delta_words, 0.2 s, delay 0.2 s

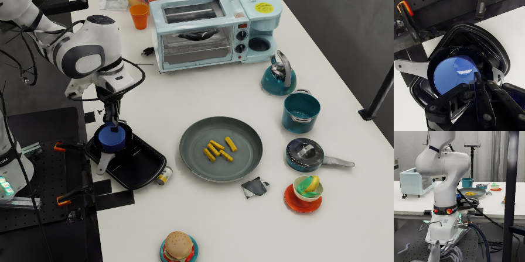R -247 948 854, -2 98 -17, 5 17 98, 3. Camera 1031, 0 75 66, 100 0 0

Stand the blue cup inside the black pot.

R right 1 down 6 near 6 tipnear 1 tipright 1 close 3
